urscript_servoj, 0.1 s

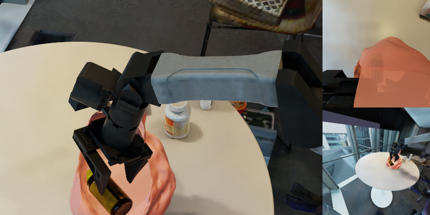R joints 6 140 123 -56 -9 37, 503 101 76, 28 18 -94, -46 -84 -29, 62. Camera 240 508 818, 26 -62 -74, -92 -39 0
servoj([0.0978, 2.4350, 2.1507, -0.9833, -0.1522, 0.6457])
rq_move(40)

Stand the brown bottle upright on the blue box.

servoj([0.0909, 2.4563, 2.0932, -0.8717, -0.1986, 0.6168])
rq_move(27)
